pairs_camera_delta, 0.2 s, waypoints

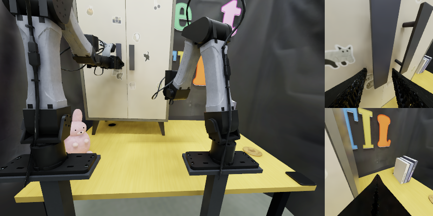R 105 -116 774, 39 -21 90, 92 15 -37, 0. L -257 -258 754, 42 -18 89, 91 15 -39, 56. Camera 447, 5 -96 -26

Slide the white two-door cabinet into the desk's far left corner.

R: grip=+1 | L: position x=-3 y=-3 z=+8 rotation rx=+0.2 ry=+0.2 rz=+0.1 grip=+1
